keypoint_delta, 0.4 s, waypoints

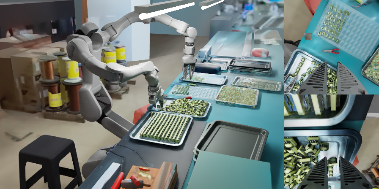R 115 779 1900, 17 84 52, -95 -1 32, 39. L 341 630 2089, 0 100 0, 99 0 17, 30. Camera 800, 0 34 94, 100 0 0

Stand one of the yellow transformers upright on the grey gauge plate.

R500501501478499508524500492 L500500500505500501496500500
